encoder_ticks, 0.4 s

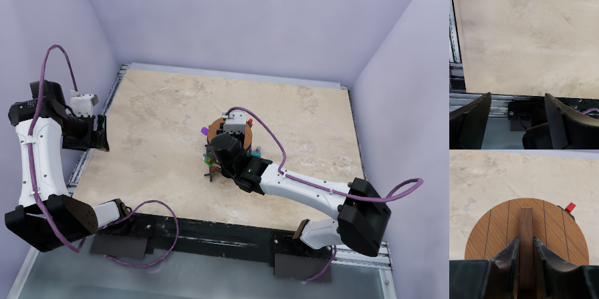R joints 62 82 53 5 53 19, 297 -27 215, 96 9 -25, 10 -99 1, 15. L joints 26 68 73 -75 10 20, 197 388 208, 36 -1 -93, 9 -99 4, 66. Camera -118 -37 864, 47 3 -88, 10 -99 2
2751,2984,2653,2105,2655,2269,15,2346,2827,2877,1193,2160,2276,66

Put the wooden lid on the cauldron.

2754,2990,2631,2133,2658,2267,0,2346,2827,2877,1193,2160,2276,66
